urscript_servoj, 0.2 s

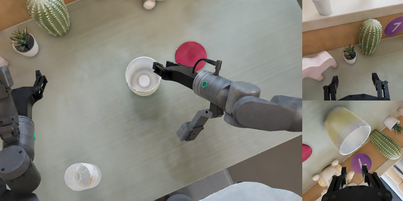R joints 6 44 -43 -126 -86 -5 52, 389 -86 143, 67 33 -66, 13 82 55, 33. L joints 5 23 3 -125 -36 59 16, 473 226 203, 82 -13 -56, -16 -99 0, 72. Camera 173 40 1038, 16 -7 -98, -40 -92 0
servoj([0.1011, 0.7751, -0.7532, -2.1979, -1.4986, -0.0879, 0.9018]) # right
rq_move(139) # right
servoj([0.0835, 0.4096, 0.0582, -2.1825, -0.6261, 1.0368, 0.2712]) # left
rq_move(0) # left

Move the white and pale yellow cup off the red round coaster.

servoj([0.1687, 0.7406, -0.8485, -2.1854, -1.6047, -0.1825, 0.9396]) # right
rq_move(141) # right
